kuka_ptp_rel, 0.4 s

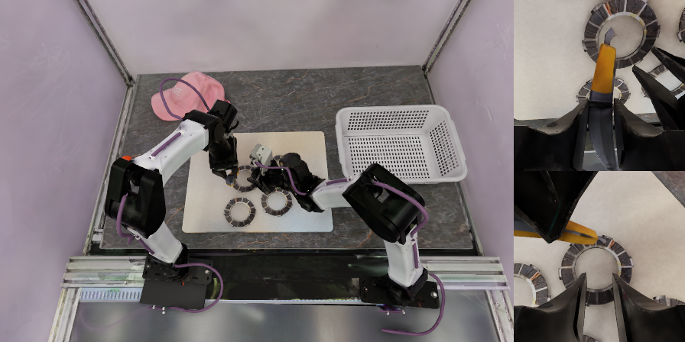R joints 49 118 55 42 -16 -8, 297 122 54, 37 87 -32, 93 -38 3, 26. L joints -19 96 72 -57 3 -29, 277 183 95, 12 -10 -99, 18 -98 12, 25. Camera -133 5 945, 44 10 -89, 11 -99 -6

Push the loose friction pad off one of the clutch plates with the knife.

R: PTP_REL {A1 0.08, A2 1.43, A3 0.18, A4 0.28, A5 0.27, A6 -0.17}
R: GRIP(26.1)
L: PTP_REL {A1 -0.01, A2 0.04, A3 -0.04, A4 0.12, A5 -0.03, A6 0.01}
L: GRIP(0.0)
